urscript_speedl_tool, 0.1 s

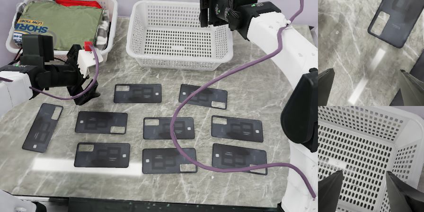R 164 524 591, -21 52 83, 97 0 25, 58. L -200 606 395, 62 63 46, 47 18 -87, 85. Camera 702, 0 89 46, 100 0 0

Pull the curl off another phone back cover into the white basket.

speedl(in_tool([0.000, 0.000, 0.000, 0.00, 0.00, 0.00]), a=5) # right
rq_move(81) # right
speedl(in_tool([0.087, -0.015, 0.167, -0.70, 0.00, 0.47]), a=5) # left
rq_move(0) # left
